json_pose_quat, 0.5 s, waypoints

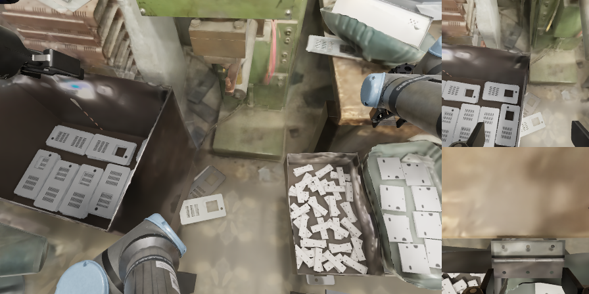R 589 -417 16, -4 0 -100, 8 -100 -1, 71. L 371 372 425, 48 3 -88, 4 -100 -1, 87. Camera 81 -16 771, 43 15 -89, 15 -98 -9
{"right": {"position": [0.589, -0.417, 0.016], "rotation": [0.003, -0.999, -0.042, 0.019], "gripper": 0.071}, "left": {"position": [0.371, 0.372, 0.425], "rotation": [0.010, -0.969, -0.018, -0.246], "gripper": 0.087}}

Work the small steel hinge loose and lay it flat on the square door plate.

{"right": {"position": [0.579, -0.419, 0.009], "rotation": [-0.005, -0.985, -0.041, 0.165], "gripper": 0.031}}
